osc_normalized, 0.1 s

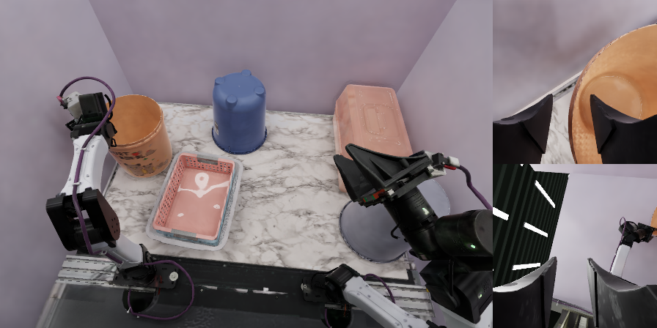R 124 -172 584, 78 55 28, 23 16 -96, 38. L 375 516 238, 45 70 -56, 84 -55 -1, 49. Camera -137 -14 939, 54 3 -84, 8 -100 2

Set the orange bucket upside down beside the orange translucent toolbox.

[0.000, 0.000, 0.000, 0.000, 0.000, 0.000, 0.16, 0.001, -0.002, 0.001, 0.004, 0.002, 0.000, -0.03]
